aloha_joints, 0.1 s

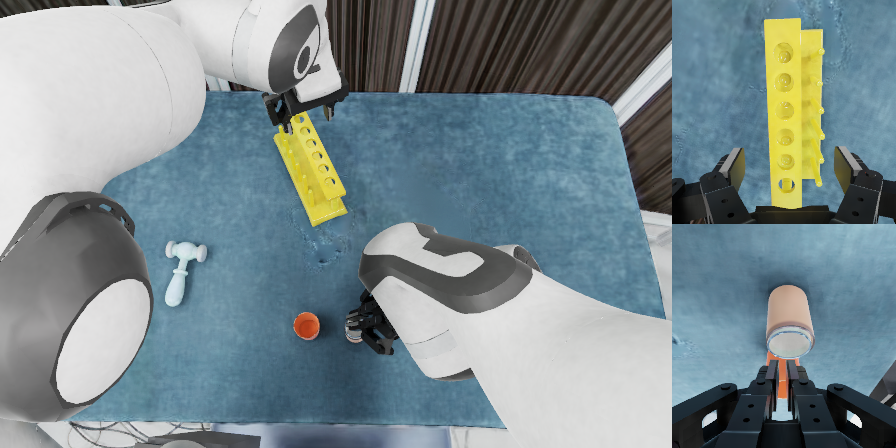R joints 35 -6 -6 -164 80 149 -4, 282 -22 92, -5 57 -82, -100 -9 0, 7. L joints -9 21 -5 -106 2 127 91, 613 93 184, 0 -1 -100, -48 88 -1, 66. Camera 137 -12 849, 39 5 -92, 9 -100 -2
[-0.162, 0.364, -0.094, -1.856, 0.031, 2.219, 1.590, 0.78, 0.610, -0.108, -0.096, -2.861, 1.392, 2.593, -0.074, 0.09]

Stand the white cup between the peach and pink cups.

[-0.174, 0.385, -0.087, -1.833, 0.037, 2.220, 1.583, 0.77, 0.610, -0.108, -0.096, -2.861, 1.392, 2.592, -0.074, 0.09]
